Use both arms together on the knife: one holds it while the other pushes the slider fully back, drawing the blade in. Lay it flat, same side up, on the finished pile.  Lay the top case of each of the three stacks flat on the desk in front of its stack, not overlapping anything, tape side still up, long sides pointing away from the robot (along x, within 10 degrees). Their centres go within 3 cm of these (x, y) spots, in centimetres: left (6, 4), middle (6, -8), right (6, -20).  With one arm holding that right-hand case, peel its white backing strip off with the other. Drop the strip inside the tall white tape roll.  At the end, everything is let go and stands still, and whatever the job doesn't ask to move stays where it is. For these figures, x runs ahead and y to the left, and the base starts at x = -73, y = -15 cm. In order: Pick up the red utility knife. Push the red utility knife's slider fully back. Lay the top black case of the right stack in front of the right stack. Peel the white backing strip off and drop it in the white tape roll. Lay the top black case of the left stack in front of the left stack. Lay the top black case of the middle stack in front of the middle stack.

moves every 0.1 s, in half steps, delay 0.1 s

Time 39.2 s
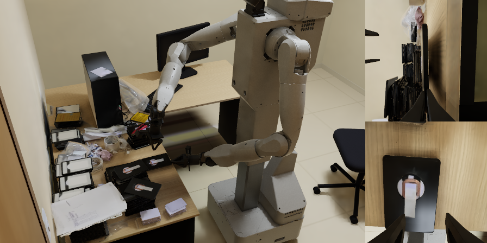C534 R458815642483598494462500592045e497726744 L483834637400509499509600503003e619770596 E500550

R511528487 L495500496
R504526489501502498500 L497498497
R496520488 L497498497
R498514489499504502500 L497498497
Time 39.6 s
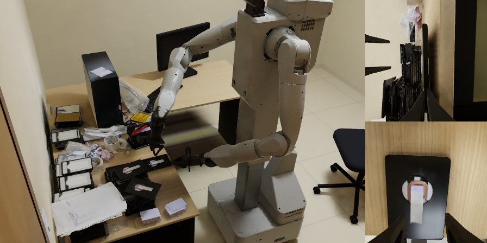C534 R459821640484599494463500593045e500730740 L483835637400509499509600503003e618770596 E500550

R500510487 L497496497
R503512491 L496496499
R500512494
R498512495500504500500e512514490
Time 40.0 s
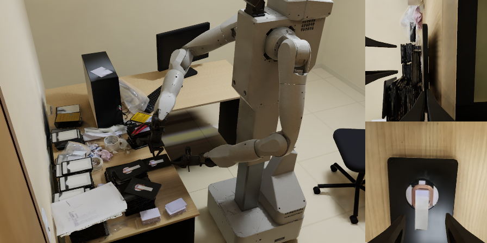C534 R460823637484598493464500593045e501732737 L483834637400508499508600503003e618770596 E500550

R498512493e512514490
R504508495
hold
R496496499
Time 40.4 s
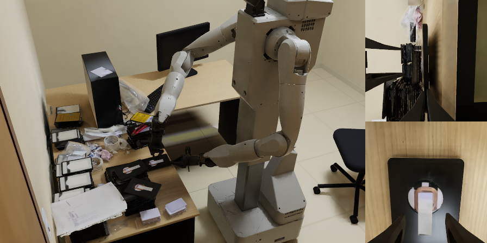C534 R461825636484598493466501594045e502734735 L483834637400508499508600503003e618770596 E500550

R496494501
R496494501
R496496501
R497496501
R497496501
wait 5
R498524499
R496548499
R501544498
R513528498
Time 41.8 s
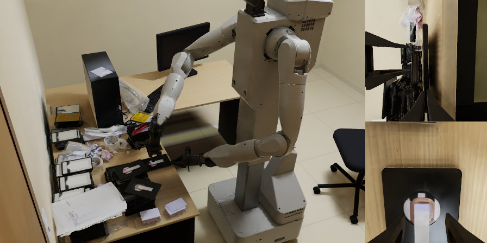C534 R458831637483598494467500594045e503735734 L483835637400508499508600503003e618770596 E500550

R510514497
R503510497
R501510498
R501510498
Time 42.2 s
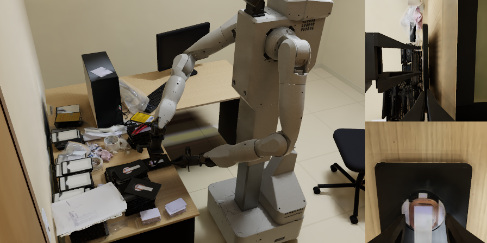C534 R459834636483598493466501594045e504736732 L483835637400508499508600503003e618770596 E500550

R503506497500498500460
R505502498501498498460e510508497
R504502499501500498469e509508499
R506504502501500498481
